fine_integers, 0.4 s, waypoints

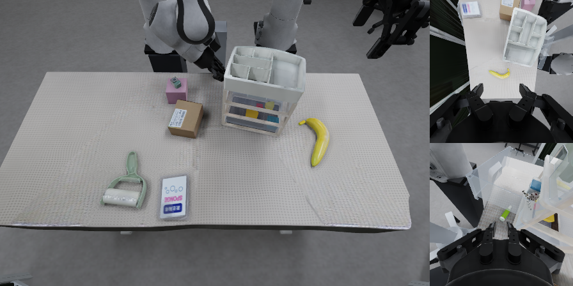R 239 22 45, 2 68 -73, 97 15 16, 27. L 485 258 395, 0 0 -100, -100 3 0, 85. Camera 841 -27 659, -45 0 -89, 0 100 0
23900,2169,4457,-16081,-20018,-8058,2713,48521,25814,39488,21914,-22501,84,8491

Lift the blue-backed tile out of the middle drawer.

22456,201,7754,-7804,-25291,-7448,2723,48515,25815,39478,21916,-22505,90,8489
